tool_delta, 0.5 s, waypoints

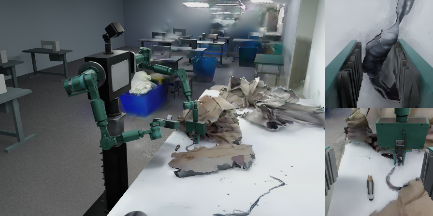R 71 743 1743, 40 34 85, 91 0 -42, 62. L 258 987 1956, 6 100 -5, -81 8 58, 23. Camera 1015, 0 34 94, 100 0 0

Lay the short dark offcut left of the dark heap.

R497499500500500501499 L577496316496498487477
